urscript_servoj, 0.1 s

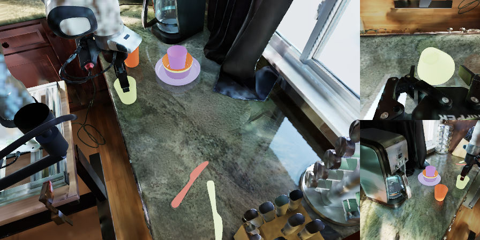R joints 10 -27 -16 -162 -10 137 2, 353 -30 88, 1 1 -100, 0 100 1, 88. Camera 337 -672 679, 20 57 -80, 94 -34 -1
servoj([0.1683, -0.4731, -0.2868, -2.8268, -0.1797, 2.3978, 0.0282])
rq_move(0)

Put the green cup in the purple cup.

servoj([0.1716, -0.4255, -0.2904, -2.8249, -0.1790, 2.4335, 0.0278])
